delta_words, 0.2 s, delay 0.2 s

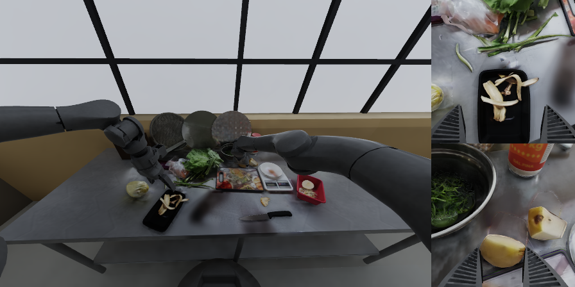R 208 647 700, 25 84 49, 94 -9 -33, 65. L -263 504 394, 6 99 15, 94 0 -34, 119. Base. Camera 672, 0 54 84, 100 0 0

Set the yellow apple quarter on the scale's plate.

R tipaway 0 close 6 L right 0 tipaway 0
